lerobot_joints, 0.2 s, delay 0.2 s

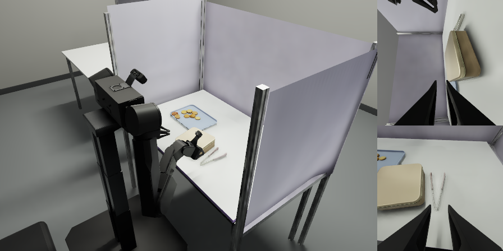R joints 10 22 29 -125 -5 -31 54, 331 -166 117, 79 7 -60, 8 -100 0, 34. L joints 17 -49 -83 109 -61 23 -35, 292 94 110, 80 -59 -8, -7 3 -100, 18. Camera -396 -1059 1075, 49 67 -56, 81 -59 0
{"right_j1.pos": 10.4, "right_j2.pos": 21.7, "right_j3.pos": 29.0, "right_j4.pos": -125.0, "right_j5.pos": -5.2, "right_j6.pos": -30.9, "right_j7.pos": 54.2, "right_grip.pos": 34, "left_j1.pos": 17.0, "left_j2.pos": -49.0, "left_j3.pos": -82.9, "left_j4.pos": 108.7, "left_j5.pos": -61.0, "left_j6.pos": 23.3, "left_j7.pos": -35.2, "left_grip.pos": 18}

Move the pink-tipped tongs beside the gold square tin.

{"right_j1.pos": 10.2, "right_j2.pos": 21.6, "right_j3.pos": 28.6, "right_j4.pos": -125.9, "right_j5.pos": -4.6, "right_j6.pos": -31.1, "right_j7.pos": 54.6, "right_grip.pos": 34, "left_j1.pos": 17.0, "left_j2.pos": -49.0, "left_j3.pos": -82.9, "left_j4.pos": 108.7, "left_j5.pos": -61.0, "left_j6.pos": 23.3, "left_j7.pos": -35.2, "left_grip.pos": 18}
